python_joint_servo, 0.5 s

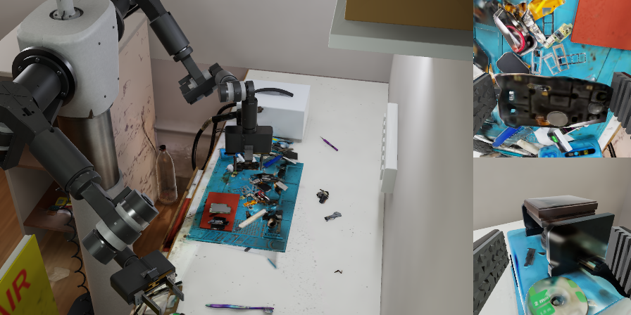R joints -27 64 -41 -109 -8 130 141, 421 -540 151, 80 -60 -6, -60 -80 1, 62. L joints -127 -101 150 -84 -29 112 10, 494 87 110, -2 3 -100, -98 -21 1, 74. Camera 785 -1495 1327, -16 79 -59, 98 20 0
right.servo_j([-0.474, 1.116, -0.718, -1.909, -0.132, 2.277, 2.467])
right.gripper.move(0.062)
left.servo_j([-2.211, -1.758, 2.622, -1.460, -0.499, 1.947, 0.182])
left.gripper.move(0.074)

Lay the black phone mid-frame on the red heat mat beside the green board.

right.gripper.move(0.061)
left.servo_j([-2.006, -1.852, 2.729, -1.463, -0.307, 1.883, 0.246])
left.gripper.move(0.070)
